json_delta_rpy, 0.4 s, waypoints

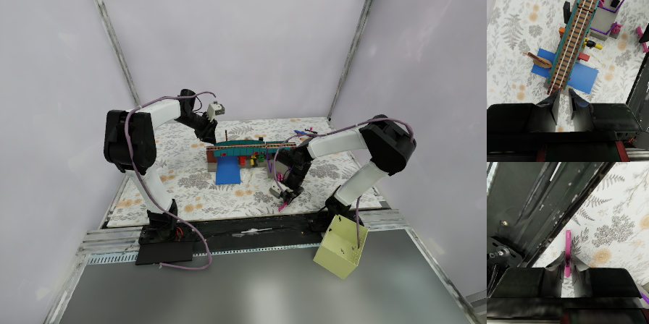R 98 -146 20, -33 37 -87, 75 66 -1, 11. L 336 140 175, 28 -68 -67, -93 -36 -3, 22. Camera -381 67 707, 73 -6 -69, -8 -100 0

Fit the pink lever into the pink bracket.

{"right": {"position": {"x": 12.9, "y": 6.0, "z": 34.4}, "rotation": {"roll": -0.9, "pitch": 3.8, "yaw": -9.6}, "grip": 0.00}, "left": {"rotation": {"roll": 0.0, "pitch": -0.1, "yaw": -0.1}, "grip": 0.26}}
